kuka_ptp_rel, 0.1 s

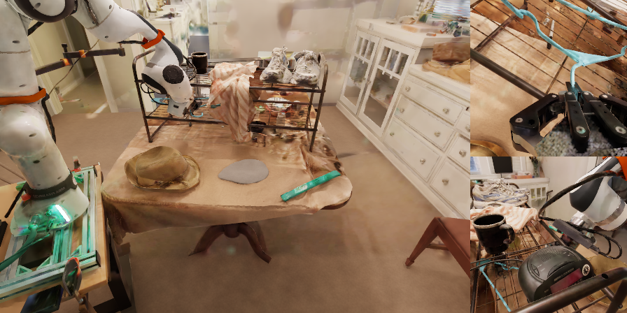R joints 11 10 11 -132 82 155 38, 542 266 170, 29 61 -73, 95 -11 28, 7. Camera 270 -804 675, 35 74 -57, 91 -42 0

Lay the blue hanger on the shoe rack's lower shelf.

PTP_REL {A1 -0.04, A2 0.03, A3 0.03, A4 -0.01, A5 0.39, A6 -0.06, A7 -0.52}
GRIP(21.6)
